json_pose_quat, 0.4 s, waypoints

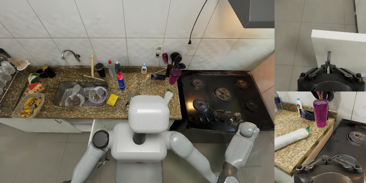R 291 -567 216, 70 40 -59, 48 -88 -2, 0. L -49 421 -146, 2 45 -89, 100 5 4, 8. Camera -162 -4 1275, 50 2 -87, 2 -100 -1
{"right": {"position": [0.291, -0.567, 0.216], "rotation": [0.123, -0.864, -0.216, -0.438], "gripper": 0.000}, "left": {"position": [-0.049, 0.421, -0.146], "rotation": [0.152, -0.666, -0.710, -0.174], "gripper": 0.008}}

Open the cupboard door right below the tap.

{"left": {"position": [-0.051, 0.422, -0.144], "rotation": [0.159, -0.663, -0.712, -0.169], "gripper": 0.048}}
